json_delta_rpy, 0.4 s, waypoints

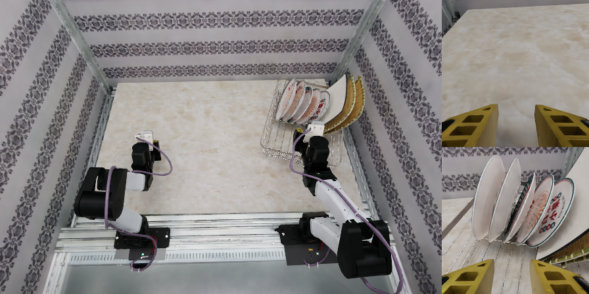R 344 -314 173, 95 -12 -29, -13 -99 -2, 29. L 373 309 67, 90 13 -41, 10 -99 -9, 29. Camera -160 5 952, 49 0 -87, -2 -100 -1

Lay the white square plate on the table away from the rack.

{"right": {"position": {"x": 0.6, "y": -81.1, "z": 15.6}, "rotation": {"roll": 17.2, "pitch": 6.5, "yaw": -23.0}, "grip": 0.24}, "left": {"position": {"x": -45.9, "y": -43.1, "z": 100.3}, "rotation": {"roll": 19.8, "pitch": 3.4, "yaw": -20.6}, "grip": 0.24}}
